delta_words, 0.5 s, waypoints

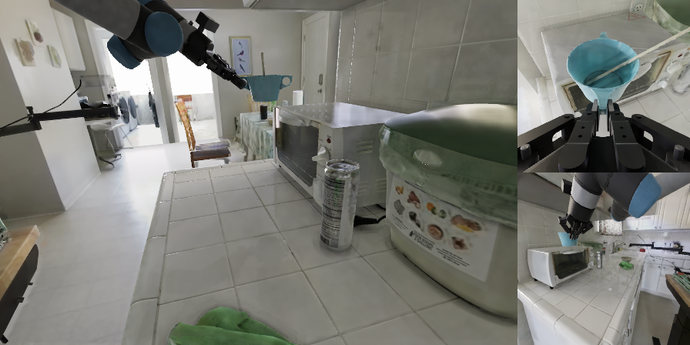R -55 23 714, 76 64 -11, -14 0 -99, 8. Camera 305, -1 37 93, 100 4 0

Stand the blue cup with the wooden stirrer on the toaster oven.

R right 39 down 2 away 10 ccw 1 close 8
